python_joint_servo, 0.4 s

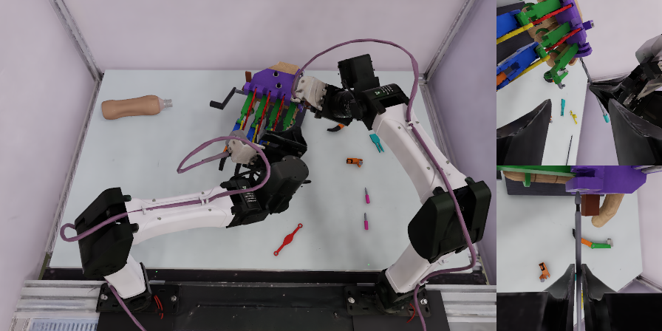R joints 19 96 92 -46 -8 -58, 418 -171 227, 56 34 -75, 83 -27 50, 6. L joints -66 95 69 2 -64 -85, 306 -53 263, 99 -1 -17, 15 -42 89, 62. Camera -174 18 958, 51 2 -86, 2 -100 -1
right.servo_j([0.323, 1.674, 1.607, -0.806, -0.144, -1.015])
right.gripper.move(0.006)
left.servo_j([-1.149, 1.655, 1.212, 0.043, -1.118, -1.486])
left.gripper.move(0.062)

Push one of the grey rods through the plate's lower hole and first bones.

right.servo_j([0.336, 1.680, 1.618, -0.804, -0.142, -1.001])
right.gripper.move(0.000)
left.gripper.move(0.063)
